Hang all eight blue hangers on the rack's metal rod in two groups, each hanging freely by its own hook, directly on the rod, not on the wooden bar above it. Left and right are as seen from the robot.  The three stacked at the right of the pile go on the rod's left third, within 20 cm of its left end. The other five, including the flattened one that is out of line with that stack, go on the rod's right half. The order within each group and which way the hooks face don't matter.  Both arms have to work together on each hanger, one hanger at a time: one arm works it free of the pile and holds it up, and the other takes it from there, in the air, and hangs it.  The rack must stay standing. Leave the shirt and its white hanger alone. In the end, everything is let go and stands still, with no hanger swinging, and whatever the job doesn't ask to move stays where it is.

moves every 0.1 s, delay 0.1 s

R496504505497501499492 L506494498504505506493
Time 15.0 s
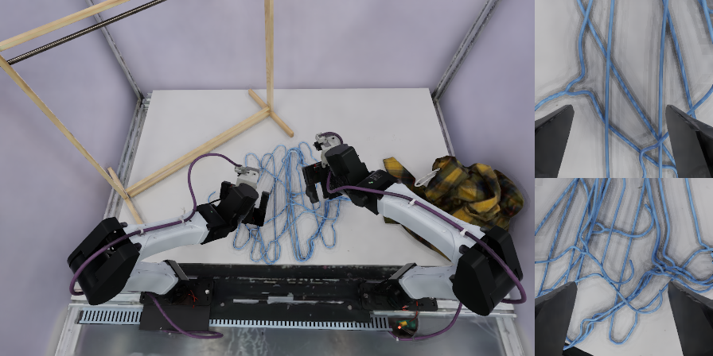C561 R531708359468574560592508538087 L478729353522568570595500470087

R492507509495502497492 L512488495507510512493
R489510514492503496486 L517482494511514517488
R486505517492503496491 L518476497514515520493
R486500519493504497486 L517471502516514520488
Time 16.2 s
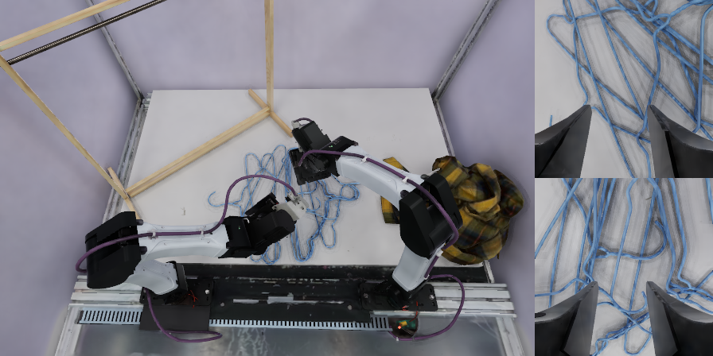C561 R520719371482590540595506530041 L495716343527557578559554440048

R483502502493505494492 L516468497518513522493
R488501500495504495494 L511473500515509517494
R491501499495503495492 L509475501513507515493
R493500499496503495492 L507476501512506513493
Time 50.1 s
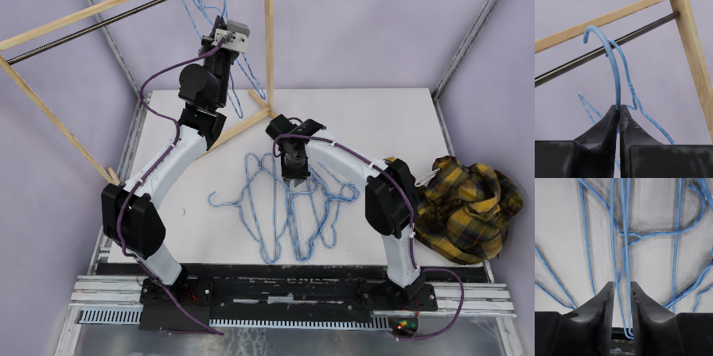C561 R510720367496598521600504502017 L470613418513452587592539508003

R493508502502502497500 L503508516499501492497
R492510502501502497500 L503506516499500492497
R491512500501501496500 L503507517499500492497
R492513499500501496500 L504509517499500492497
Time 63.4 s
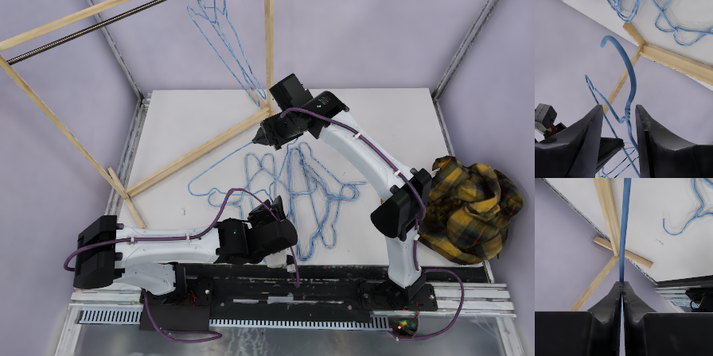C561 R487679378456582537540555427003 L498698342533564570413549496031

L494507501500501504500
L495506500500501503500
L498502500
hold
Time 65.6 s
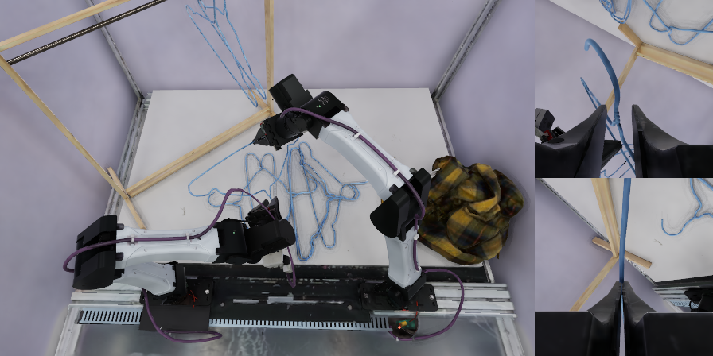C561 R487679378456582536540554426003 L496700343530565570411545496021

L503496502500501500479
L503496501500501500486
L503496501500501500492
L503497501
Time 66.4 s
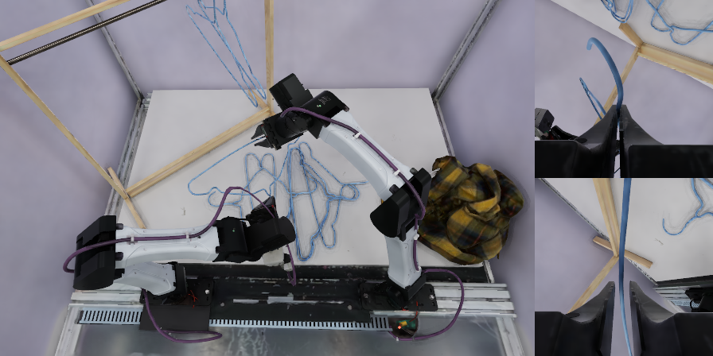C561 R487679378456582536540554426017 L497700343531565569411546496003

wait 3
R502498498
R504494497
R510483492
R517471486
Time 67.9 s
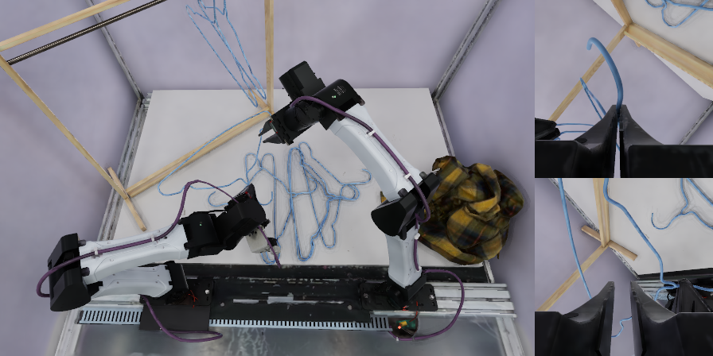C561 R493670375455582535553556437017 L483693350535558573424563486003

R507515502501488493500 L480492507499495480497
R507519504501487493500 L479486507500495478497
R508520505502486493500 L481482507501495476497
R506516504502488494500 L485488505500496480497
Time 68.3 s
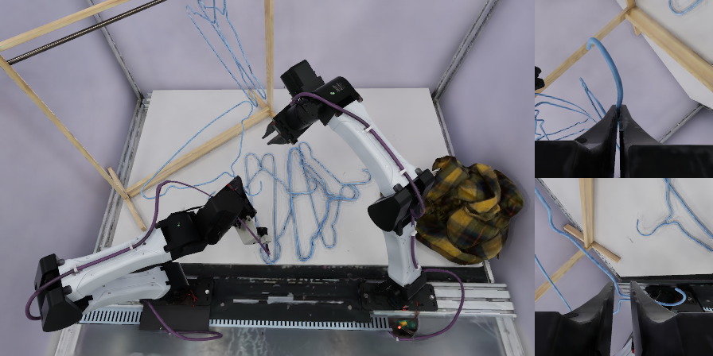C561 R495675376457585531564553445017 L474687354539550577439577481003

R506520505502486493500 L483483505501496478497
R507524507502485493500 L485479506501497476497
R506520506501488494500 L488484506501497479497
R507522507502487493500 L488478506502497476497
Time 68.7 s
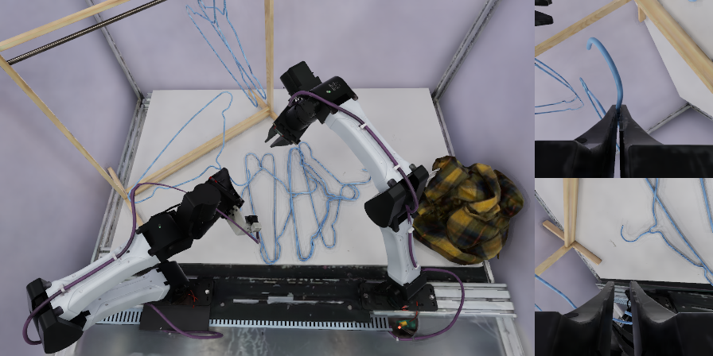C561 R497681379459587528574549454017 L465681357540541582455587478003

R508523506502485493500 L489473506503498474497
R507518505502487494500 L492478506503499478497
R507519505502486494500 L490469507505498475497
R507519504503485493500 L491463507506499472497
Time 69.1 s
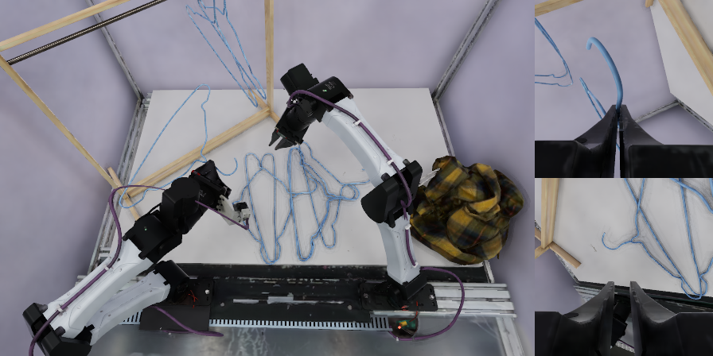C561 R499687380461589525581546463017 L459677359541535584469592477003

R506514503503488495500 L494467507505499476497
R508516503503487494500 L491459507507498474497
R510517504503486493500 L493454507508499472497
R512523506503483491500 L487450509509498468497
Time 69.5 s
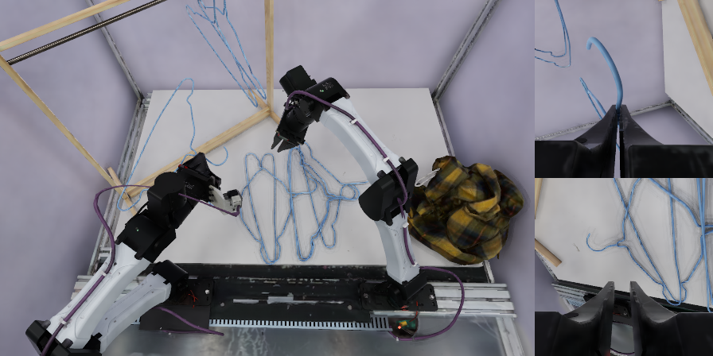C561 R501691381463590523587542476017 L454670362541526587489597477003

R513527508503482490500 L481446510510496466497
R515528509503482490500 L483445508511497465497
R516525508504481490500 L484445507511498466497
R513515505503486493500 L493456504510501474497
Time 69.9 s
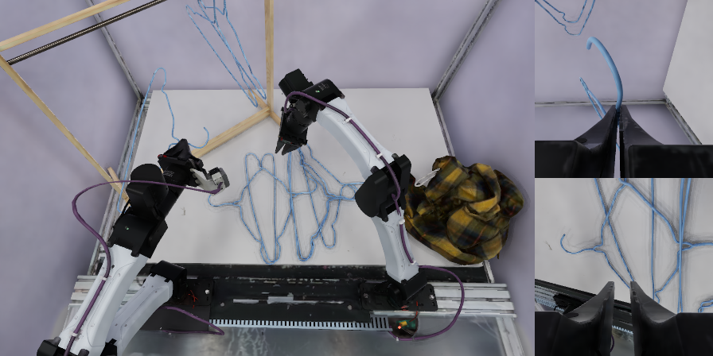C561 R503699384467592519593535492017 L444658366534511593518597482003

R514516505503486492500 L492456504510502474497
R516519506503486492500 L490457504510502473497
R514517506502489493500 L491464504508501478497
R516519505502488492500 L489459503509501476497
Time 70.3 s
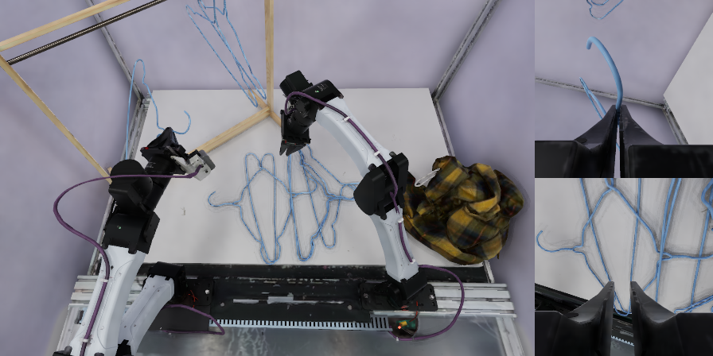C561 R506702385469593518595531506017 L437649369529499596539591489003

R518524505501486490500 L488457503510501475497
R516522503500488491500 L490462502509501479497
R518524502500487490500 L485459502509500477497
R521523500500486490500 L486459502509502476497
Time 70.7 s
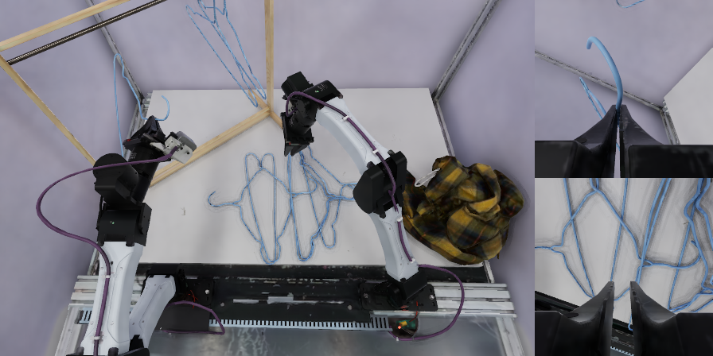C561 R509707387472594517595525518017 L432642370524491597555583494003

R519518498500489491500 L487463501509502479497
R521519498501488491500 L485462502510501478497
R522516499503487491500 L486462502510502477497
R518512499503489493500 L487466501509502480497
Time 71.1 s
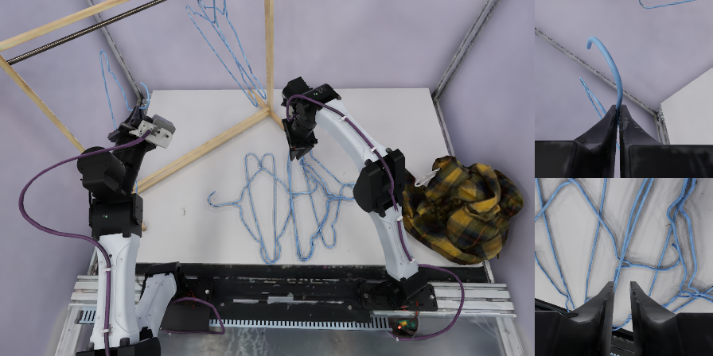C561 R514714385478597512594517529017 L424635372516484597570571500003

R519506500505487494500 L483460499510501479497
R519501502508486495500 L483461500510501477497
R517497502507488496500 L487467500509502481497
R517498503508488496500 L486465499510502480497
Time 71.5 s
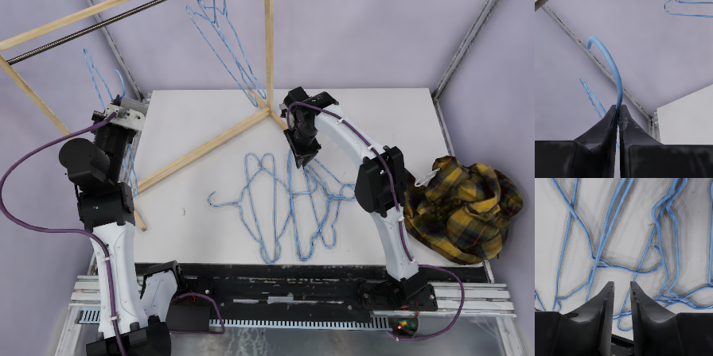C561 R519720383484598509591511540017 L415626374506478597583556508003

R516498505508489497500 L487469499509502481497
R517500503507489497500 L485468500509502481497
R513496503506492498500 L492474499508502486497
R510495505507493499500 L496478499507503488497
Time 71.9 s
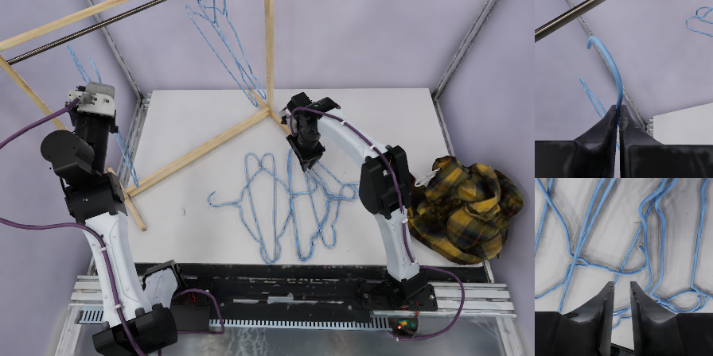C561 R523724383486598510587507550017 L408620375499473596590541512003

R509495504506494499500 L498480499507503490497
R509495503506495498500 L495479499507502490497
R509494503505495499500 L496481499506502491497
R508494502505496499500 L497483499506502492497
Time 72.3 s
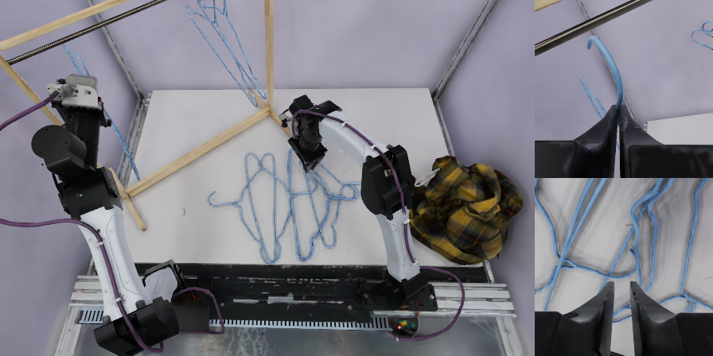C561 R525726384487598511584505554017 L406618375496472596593534514003

R508493502505496499500 L498483498506502494497
R508492502505497499500 L498484498506502494497
R508492503505497499500 L497484498506502494497
R507491502504498499500 L499485498505502495497
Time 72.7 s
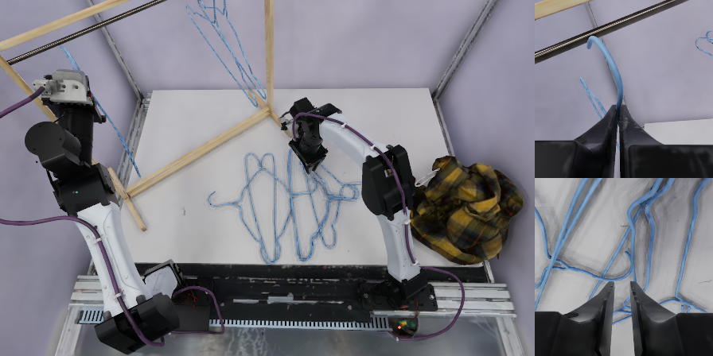C561 R526728384488598512581503558017 L403616376493471595595527515003

R506490502504499500500 L502486498505503497497
R505489501504499500500 L505487498505503498497
R505489501503500500500 L506490498504503499497
R504488501503500500500 L505491498504503499497
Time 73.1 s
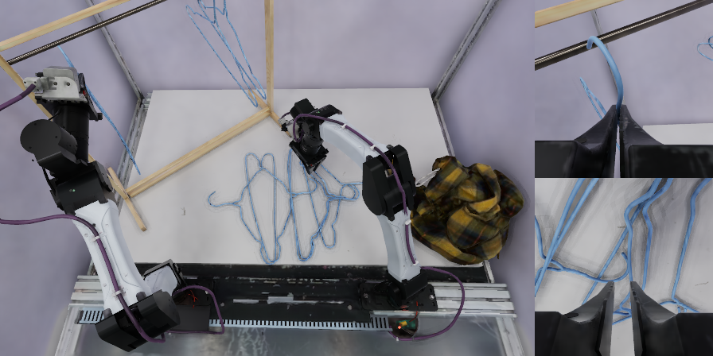C561 R527728384488598513581502559017 L402614376492470595596525516003

R504487501503501500500 L506491498504503500497
R504488501 L505491498504503500497
R503492500 L504492499503502500497
R502498499 L503495499
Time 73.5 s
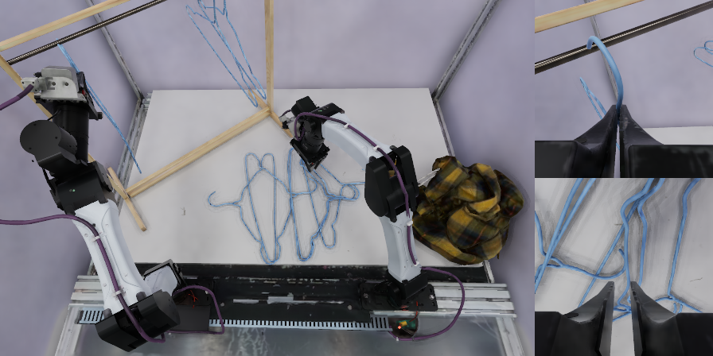C561 R527724385487598517581500559017 L403613375494468594596523514003

R501504497 L501497499
R501505497
R500504498
R500503499
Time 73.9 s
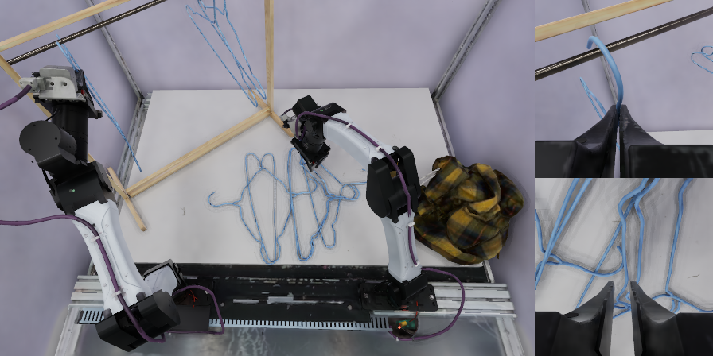C561 R528724385488598517581500559017 L404612375494467594596523514003

R500503499
R500503499
R500503499
R500503499
R500503499 L499502500
R500502499
R500503499
R500502499
R500502499
R501502500 L497500504
R500502500 L494498508
R500502500 L492498511
R499502500 L491500512
R500502500 L493503511
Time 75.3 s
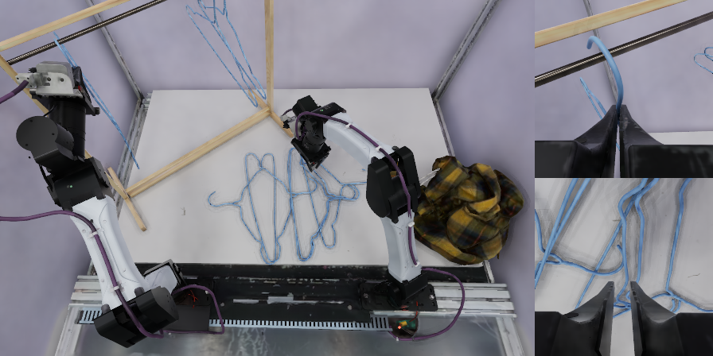C561 R528724384488598516581500559017 L402611377494467594596523515003

L494501509501501502497
R498508503 L495500508
R496516505501499501500 L494500508501501502497
R496515505 L497500507
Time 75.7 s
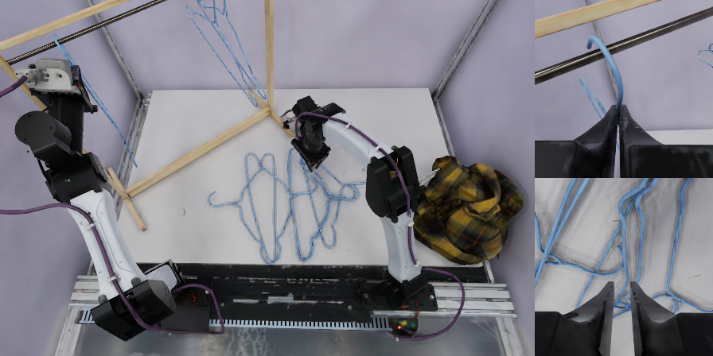C561 R528726384489598515581500559017 L399613380494468595596523514003

R496517507 L498502506498501499497
R495515509 L498502504496500497497
R495511509503499502500 L499500502496500497497
R495512507 L500503502494500495497
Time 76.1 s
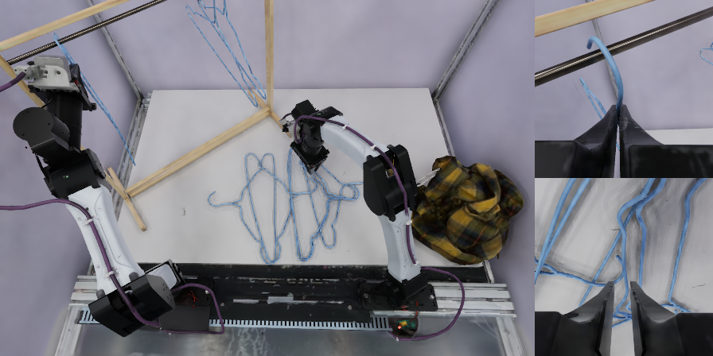C561 R527730385489598515581500559017 L399613381494470595596523514003

R496511506 L499507503491500493497
R496508505 L499509503492500494497
R496509506 L499510503491500493497
R496509505 L500512502490500492497
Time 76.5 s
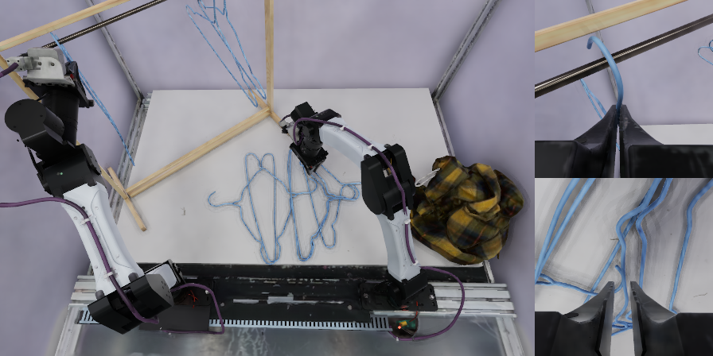C561 R527733386489598515581500559017 L399612381493475597597521512003

R496508505 L499510502491500492497
R497509504 L500509502492500492497
R497510505 L500512502492500492497
R497509504 L499511502493500493497
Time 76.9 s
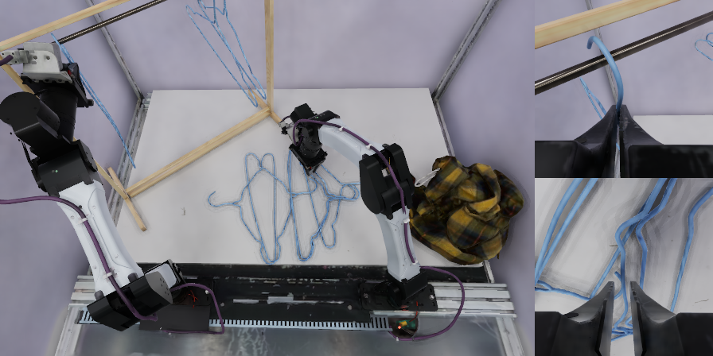C561 R527735386488598515581500559017 L399613381492482598598516511003

R497507504 L499510502495500495497
R497504503 L499508502496500496497
R498502504 L499506502497500497497
R498502504 L499504502
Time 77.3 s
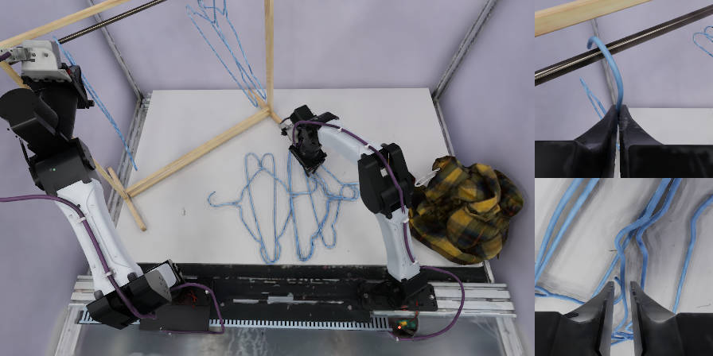C561 R526736386488598515581500559017 L399614381492486599598514510003

R498501503 L499503502
R498501502 L499503502
hold
hold
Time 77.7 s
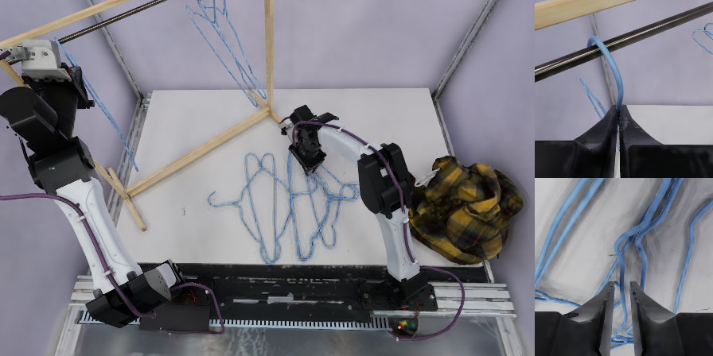C561 R526737387488598517581500559017 L399615381492488599599513510003

hold
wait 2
R501500499499500500492 L500499500501500501518
R501500499499500500492 L500499500501500501518
R501500499499500500495 L500499500501500501516
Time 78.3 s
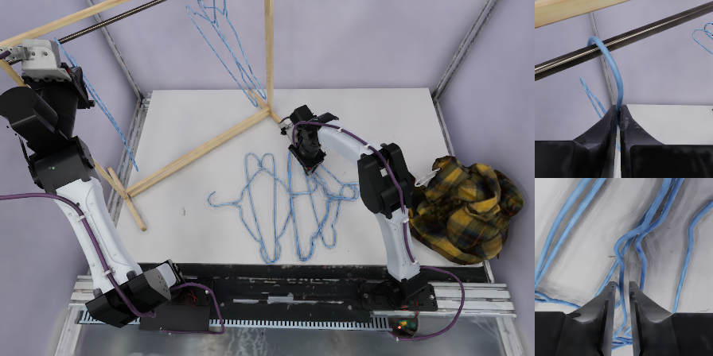C561 R526737388488598517581500559012 L399615381492488599599512510011

hold
hold
hold
hold
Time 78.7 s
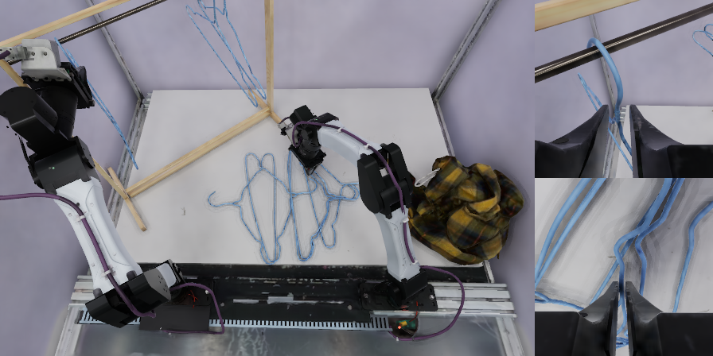C561 R526737388488598517581500559009 L399615381492487599599513510020

R500499499500500500491 L501502493
R500499499500500500491 L502504487
L503506478
L506506472
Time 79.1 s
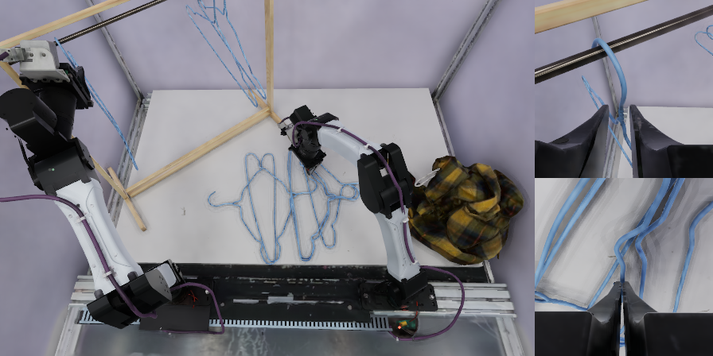C561 R526737387488598517581500559003 L398614379490486598598513512020

R499489499 L512509470499502501500
R499479499500501500500 L518514471497504502500
R496471497500503501498 L528524476496505506500
R491464498501506503498 L534530480495506510500
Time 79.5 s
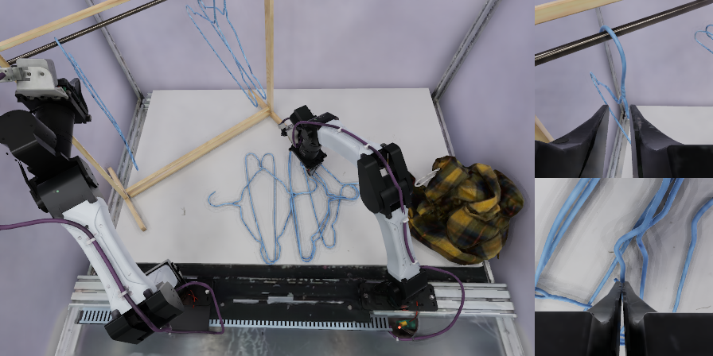C561 R527735386489598515580500559003 L401614369491483598598516512020

R491467497501506504498 L530530487494506511500
R485465491501510506498 L531529490494505514500
R478461486501513508498 L529531491494504517500
R474458486502514509498 L528536494493503516500
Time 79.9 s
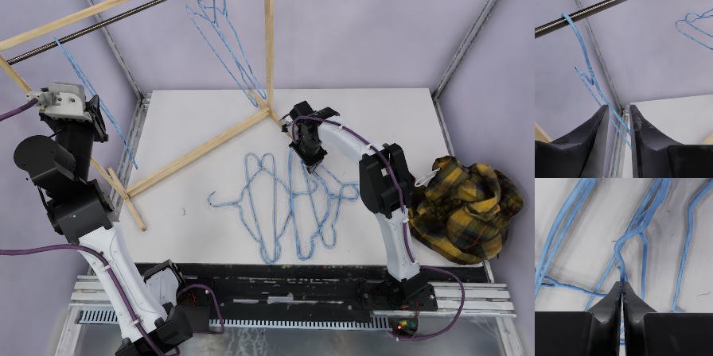C561 R526732385489599513584502553003 L412619363500482598596529505020

R466450483503517512498 L527536493494502517500
R462446481504520514498 L524534493495501519500
R467450483504518513498 L517532497494500516500
R465450481503520513498 L515534498494499517500
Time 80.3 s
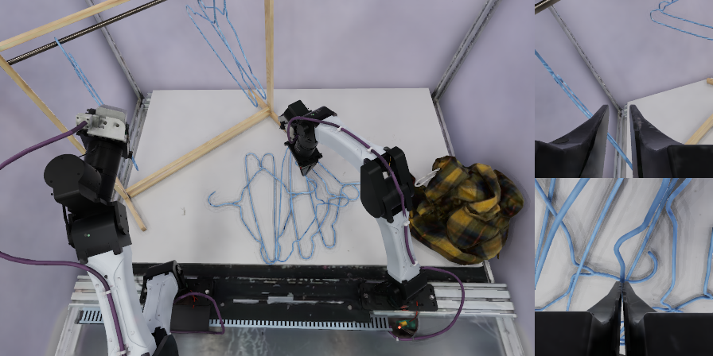C561 R518724380484598515591508541003 L424626359510483598590544498020

R465452479501521513498 L514535500494498518500
R469458482501519512498 L512535501494498516500
R467454481501520513498 L514534500494499517505
R465450480502522515498 L513533500495499519505
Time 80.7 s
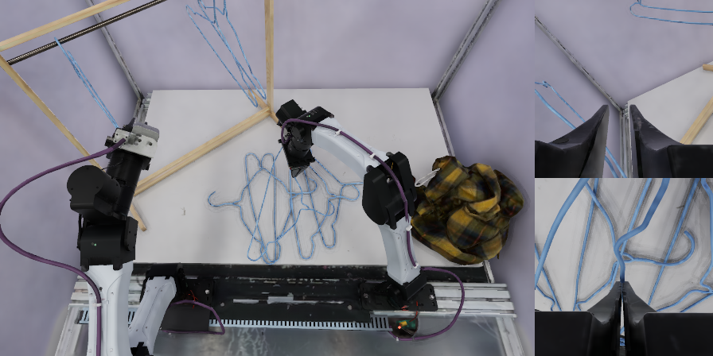C561 R511718374481597516596514526003 L431633358516486598583556495021

R468452483503520514498 L511532500495499517500
R465449481503521515498 L515534500495500519500
R464449480502522515498 L515533500496500520500
R469455484502520513498 L513530500496500518500
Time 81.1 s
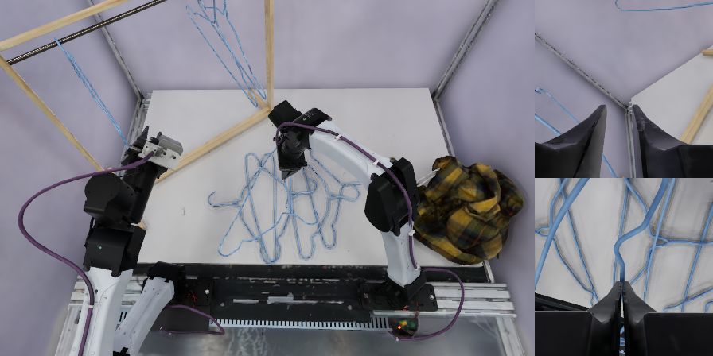C561 R503710369476595519597523508003 L437641358521491597573567490024

R467452483502521514498 L515530499497501519500
R467450482502522515498 L515528498498501520500
R472452485503520514498 L514526498498501518500
R480458490504515511498 L520526496498503519500
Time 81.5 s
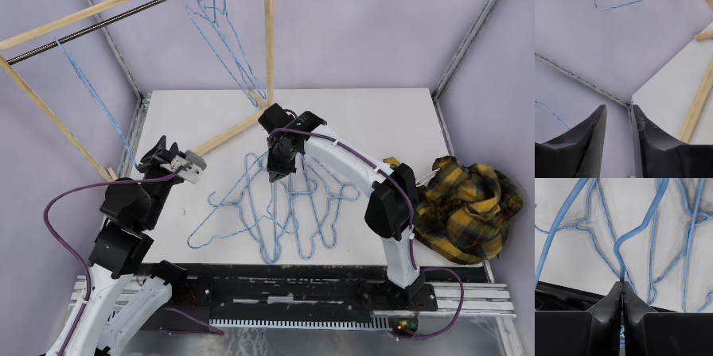C561 R494704363472594521595530492003 L444649356529497596561578484024

R488465497505510508498 L521526495499502521500
R494471502505507506498 L527529491499504523500
R496475502505505505498 L530530488499505524500
R496476502505504505498 L527527485500503524500
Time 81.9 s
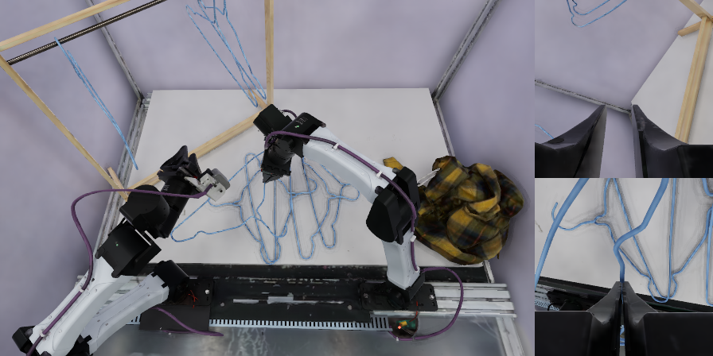C561 R492702362471593522593533486003 L453655354536503593547586479024

R496476502505503505498 L527525484500502524500
R496477501505502505498 L527526483500502525500
R496481500505501504498 L527527483500502526500
R497489499503500502498 L525528481500502527505
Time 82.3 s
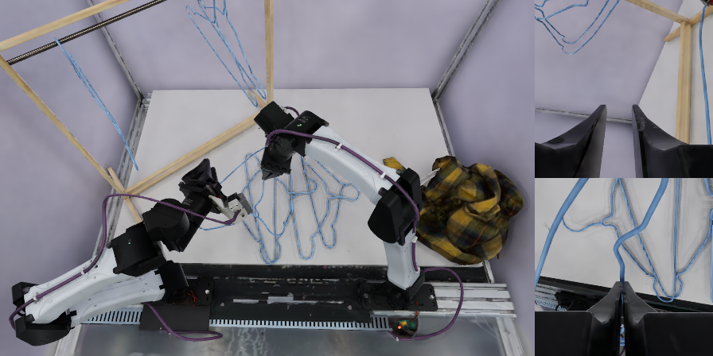C561 R491696362468591527592537484003 L466661346545510589526594477024

R497498500 L525527478501502527505
R498504502 L525528476502503527505
R500507502 L524526475502504527500
R500507502 L521525475503504527500
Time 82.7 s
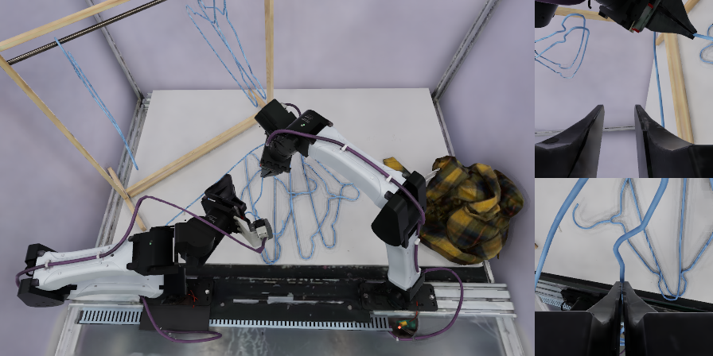C561 R491694362467590529591538485003 L477668338550519585503597476030

R500507502 L519524475504504528500
R500507502 L515523476504505527500
R499507502 L512525478504505526500
R500506502 L506529481504505527500
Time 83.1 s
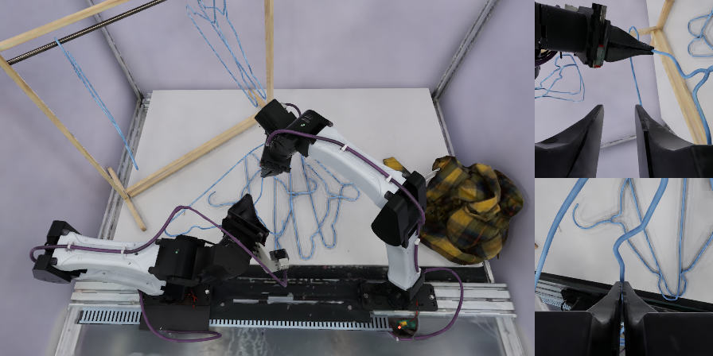C561 R491694362467590529591538485003 L486677329551531581473594481030

R500506501 L503530484505506527500
R500506501 L499533488505506528500
R500504501 L495535491505506528500
R500503501 L493537495505505527500
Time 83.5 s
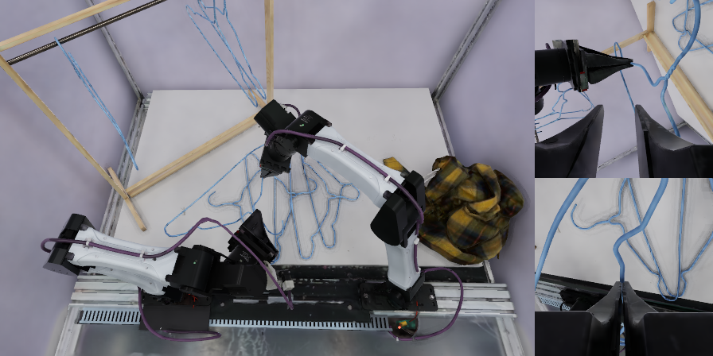C561 R491695362468590528591538485003 L488685325549538578455588485030

R500502501 L492540498505506526500
L492531500504505521500
L496525505503505516500
L501518508502504511500
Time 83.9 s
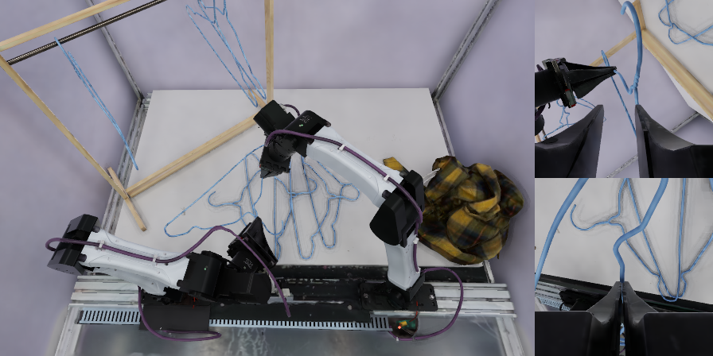C561 R491695362468590528592537485003 L487693324545544578439579490030

L503519511502503510500
L502515508502503509500
L503513507501503507500
L503511506501503506500
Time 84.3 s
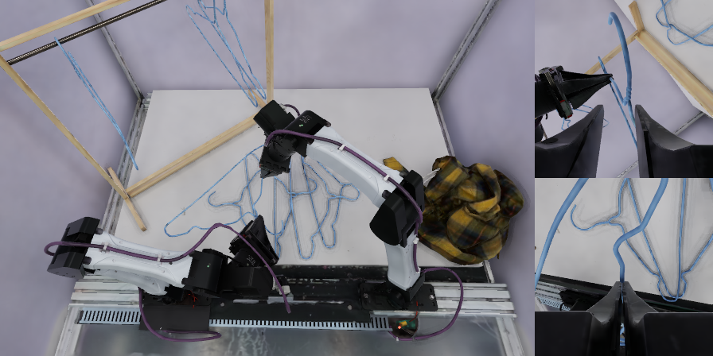C561 R490695362468590528592537485003 L488696327544545578436577492030

L502512507501502506500
L502512507501502507500
L502513507501502507500
L502513507501502507500
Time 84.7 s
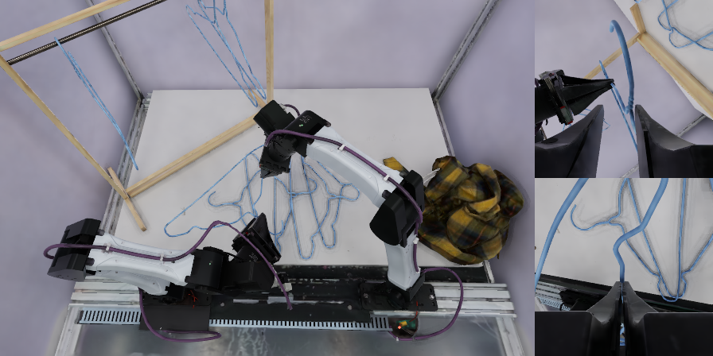C561 R490695362468590528592537485003 L490698330544545578436576492030

L500512505501502506500
L500510502501502506500
L499509501500502506500
L498509500500502506500
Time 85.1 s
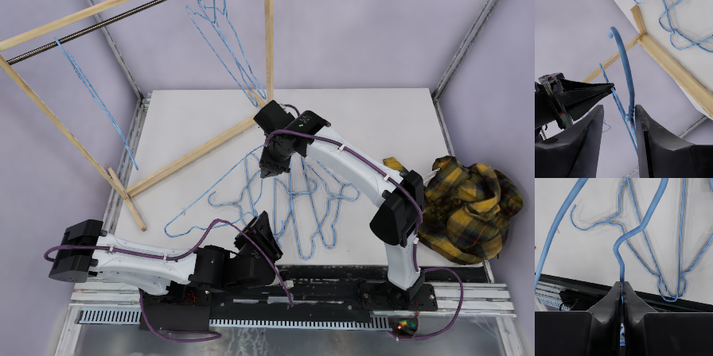C561 R490695362468590528592537485003 L491698331544544578436577493030

L497509500500501506500
L496509500501501506500
L496508500501501506500
L496507500500501505500
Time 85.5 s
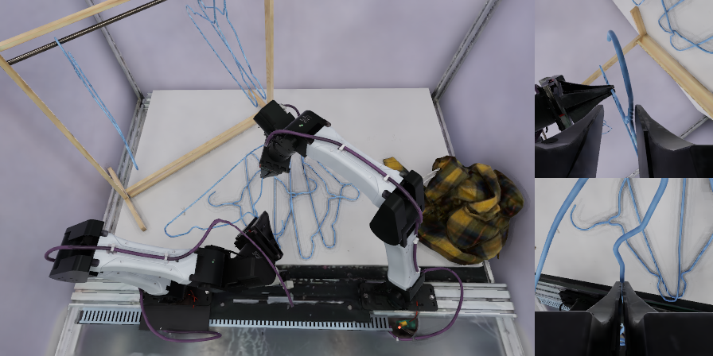C561 R490695362468590528592537485003 L490700331544545578434575493030

L498503500
L498502500
L498501501
hold
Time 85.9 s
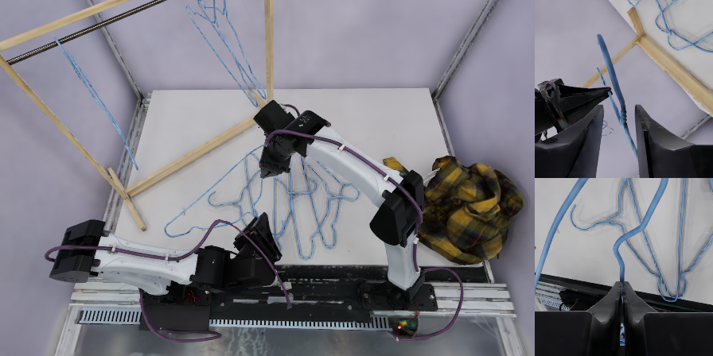C561 R490695362468590528592537485003 L490700331543546577432573494030

hold
hold
hold
hold
